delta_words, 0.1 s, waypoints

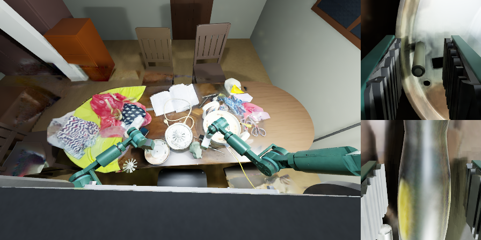R 178 892 313, 6 99 13, 43 -14 89, 38. L -260 875 256, -1 100 -1, 98 1 -19, 22. Base. Camera 916, -1 87 49, 100 1 0

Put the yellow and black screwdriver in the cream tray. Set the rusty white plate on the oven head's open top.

R down 2 tipaway 0 open 1 L right 1 up 1 tipright 1 open 1 B499500500
